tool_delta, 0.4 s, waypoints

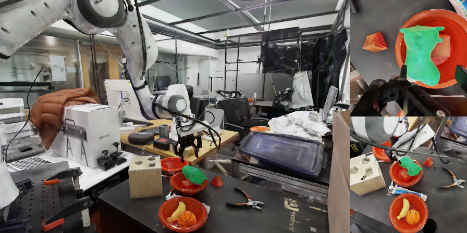R 62 370 801, 17 98 -3, -92 15 -36, 70. Camera 525, 0 21 98, 100 2 0

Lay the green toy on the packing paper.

R502491500502500498501
